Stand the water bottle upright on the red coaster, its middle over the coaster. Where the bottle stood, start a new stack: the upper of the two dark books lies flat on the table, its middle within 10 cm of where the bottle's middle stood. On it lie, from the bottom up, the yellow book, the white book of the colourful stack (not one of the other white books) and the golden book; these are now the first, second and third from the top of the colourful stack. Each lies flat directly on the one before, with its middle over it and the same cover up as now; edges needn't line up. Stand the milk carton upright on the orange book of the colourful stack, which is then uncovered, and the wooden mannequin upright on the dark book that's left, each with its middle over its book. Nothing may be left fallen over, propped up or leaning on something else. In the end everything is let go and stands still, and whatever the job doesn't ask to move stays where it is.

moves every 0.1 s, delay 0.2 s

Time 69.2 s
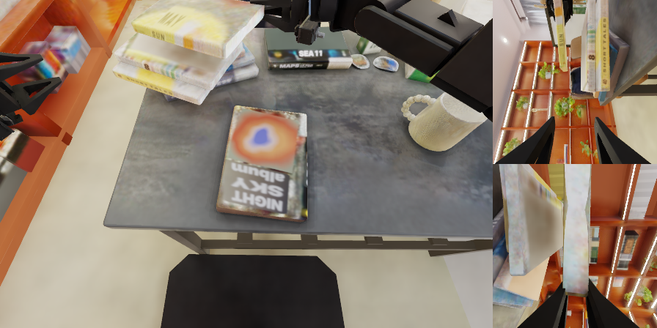C562 R502558362401509510491400503018e601544300 L414567332578505562496600497042e365525238

R515484462502502504490
R514484463502502504490
R514487463502502503490
R515487463502502503490
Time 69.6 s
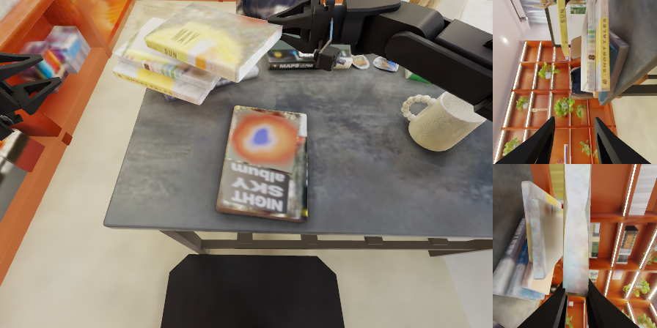C562 R510559349402510518491400504018e615545288 L414567332578505562496600497042e365525238

R516489464501503503490e525505470
R516492463501503503490e524505469
R514492464502503503490
R514496464502503502490
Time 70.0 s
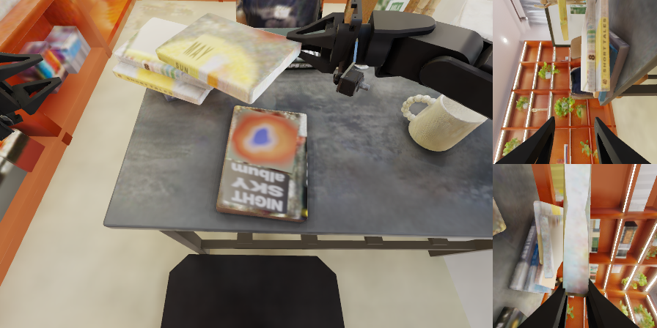C562 R517559338403510523491401505018e624546279 L414567332578505562496600497042e365525238

R514497465503503503490
R513499465503502502490
R512507467501502502490
R510511470501502502490
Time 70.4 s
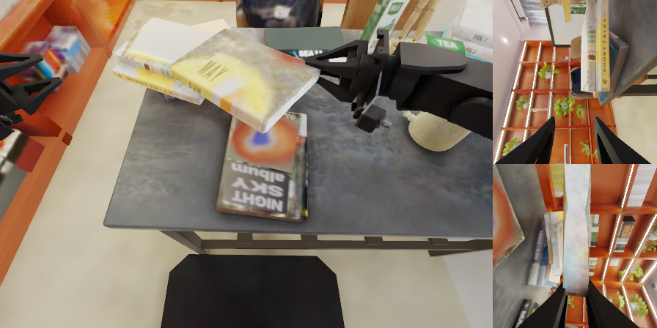C562 R523562325405509530492400505018e632546267 L414567332578505562496600497042e365525238

R509516471
R507520472500501502490
R506520476
R504516480
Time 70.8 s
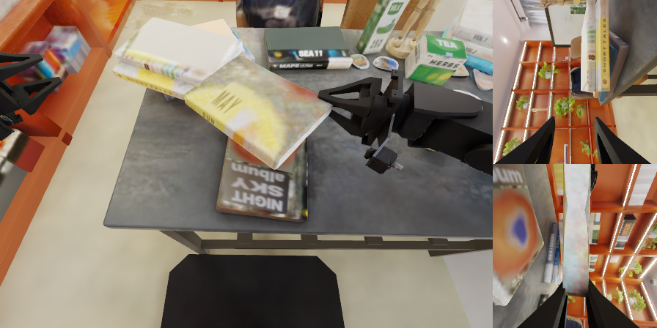C562 R528569315406508534492400503018e636546258 L414567332578505562496600497042e365525238

R503512486500501501490
R504510490500501500490
R503507491
R502507495500501499490
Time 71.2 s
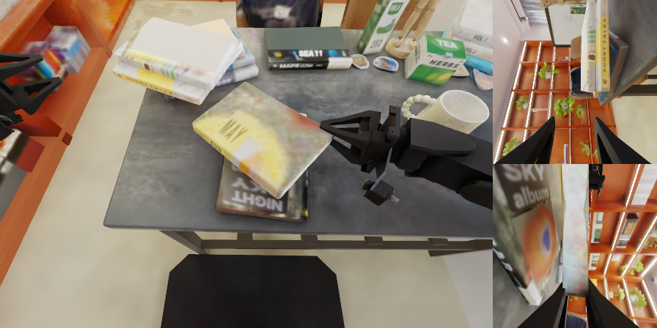C562 R530578308407509535492400505018e637548254 L414567332578505562496600497042e365525238

R501507497
R501505497500500499490
R500501498
R500501499500500499490
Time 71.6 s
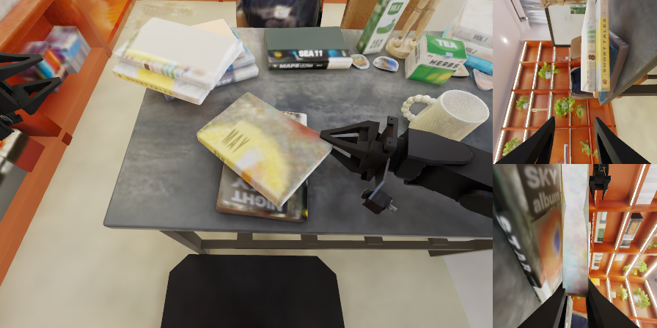C562 R531582306407512535489401505018e638548253 L414567332578505562496600497042e365525238

R500502500500500499490
R500503500500500499490
R500503500500500498490
hold
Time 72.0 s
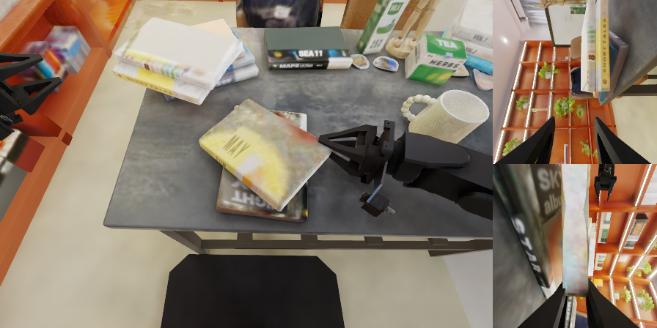C562 R531584306408515535487401507018e638548253 L414567332578505562496600497042e365525238

hold
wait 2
Re499489510
Re498479521
Re497472526
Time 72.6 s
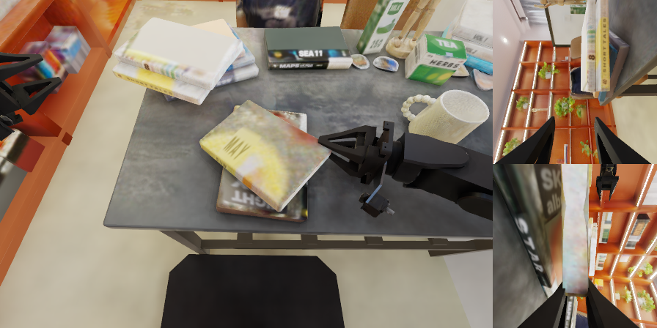C562 R531584306408515535486401506018e637547254 L414567332578505562496600497042e365525238

R502501501e495472526
R502500502e493471529
R502499503e490470531
R503498504e488469531
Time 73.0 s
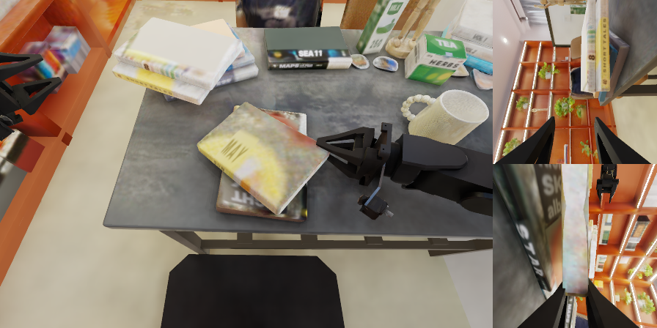C562 R530584304407516534485401506018e636539262 L414567332578505562496600497042e365525238

R502498504
R503498504
R503498504e493483517
R503499504e493484516
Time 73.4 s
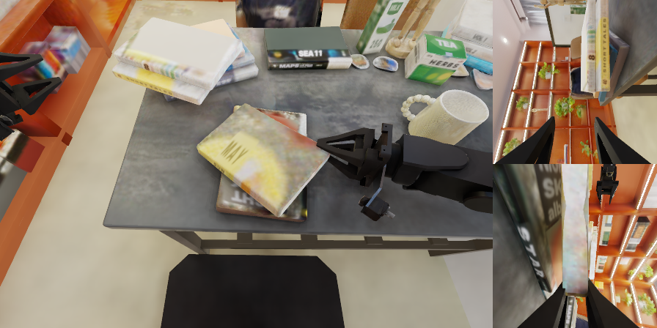C562 R530584304407516533485401506018e635534267 L414567332578505562496600497042e365525238

R500498502
hold
hold
hold
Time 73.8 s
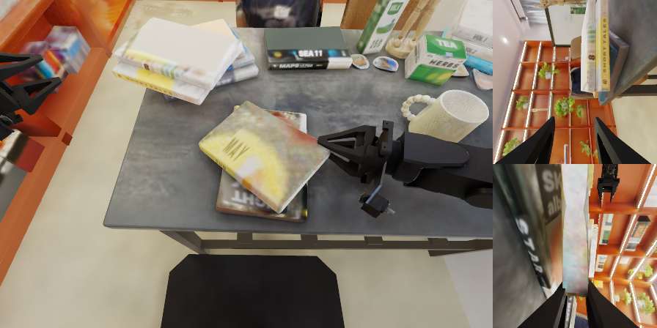C562 R531584306408516534485401506018e634531270 L414567332578505562496600497042e365525238

hold
hold
hold
hold
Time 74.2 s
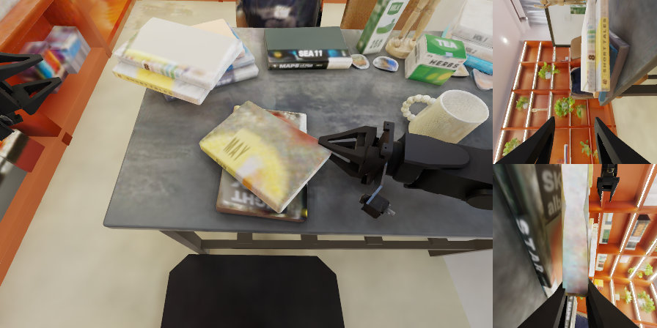C562 R531584305408516535485401506018e633531271 L414567332578505562496600497042e365525238

R500500500500500500540
R500500500500500500540
R500500500500500500540
R500499501500500501520
